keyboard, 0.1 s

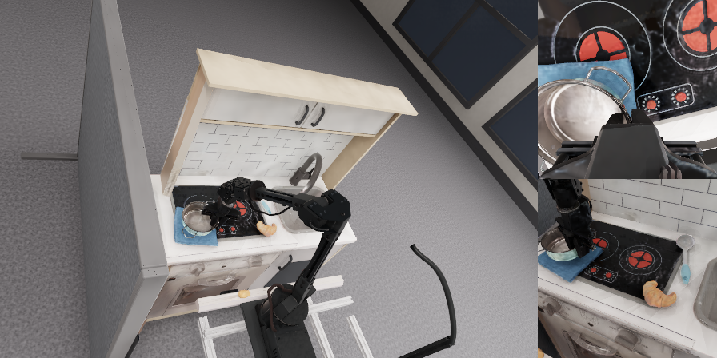R 208 796 582, 1 100 0, 100 -1 9, 7. Camera 847, 31 67 67, 91 -42 0

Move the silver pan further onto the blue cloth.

> f2 x7
